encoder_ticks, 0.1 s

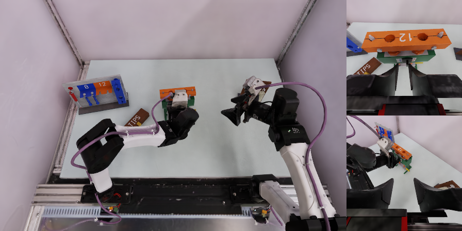R joints 4 49 50 -22 -45 -16, 257 -174 293, 61 75 -25, 78 -63 1, 62. L joints -58 102 59 10 -58 -27, 341 16 150, 96 6 -28, 6 -100 -1, 28. Camera -179 16 960, 51 2 -86, 1 -100 -1
2094,2603,2615,1798,1534,1870,62,1392,3204,2715,2165,1393,1735,28

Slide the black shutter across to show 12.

2094,2603,2615,1798,1534,1870,62,1395,3168,2679,2177,1391,1744,28
